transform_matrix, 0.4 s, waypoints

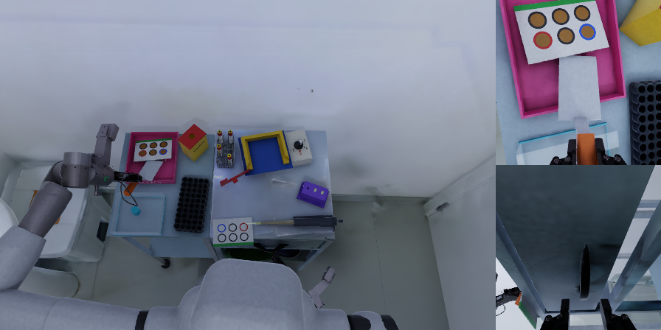R 220 -93 -91, 82 57 -2, -2 -1 -100, 33. L 424 357 113, 28 -28 -92, -8 -96 26, 20. Camera 30 -1 1134, 40 1 -92, 2 -100 0
right matrix: 0.570 -0.019 0.821 0.220 -0.822 -0.006 0.570 -0.093 -0.006 -1.000 -0.019 -0.091; gripper: 0.033
left matrix: 0.956 -0.083 0.283 0.424 -0.002 -0.961 -0.276 0.357 0.295 0.263 -0.919 0.113; gripper: 0.020

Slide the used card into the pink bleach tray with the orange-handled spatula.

right matrix: 0.571 -0.018 0.821 0.220 -0.821 -0.006 0.571 -0.093 -0.006 -1.000 -0.018 -0.091; gripper: 0.034
left matrix: 0.915 -0.050 0.401 0.420 0.049 -0.971 -0.234 0.341 0.401 0.234 -0.886 0.104; gripper: 0.000
